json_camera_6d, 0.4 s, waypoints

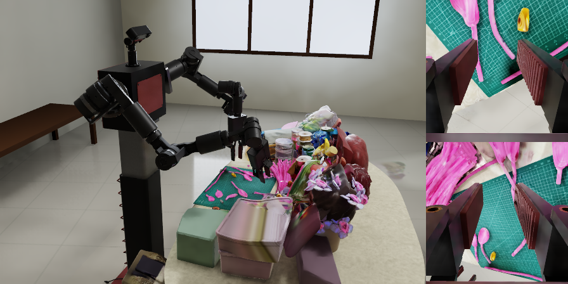R 228 153 1818, 24 62 75, -64 68 -36, 31. L 121 76 2114, 0 94 34, -81 20 -56, 38. Camera 888, 0 -94 -34
{"right": {"position": [0.228, 0.153, 1.818], "rotation": [0.735, 0.391, -0.554, -0.636, 0.682, -0.361], "gripper": 0.031}, "left": {"position": [0.121, 0.076, 2.114], "rotation": [0.592, 0.275, -0.757, -0.806, 0.205, -0.556], "gripper": 0.038}}

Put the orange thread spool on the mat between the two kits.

{"right": {"position": [0.306, 0.156, 1.779], "rotation": [0.415, 0.343, -0.843, -0.857, 0.459, -0.235], "gripper": 0.033}, "left": {"position": [0.121, 0.076, 2.114], "rotation": [0.593, 0.275, -0.757, -0.806, 0.205, -0.556], "gripper": 0.040}}
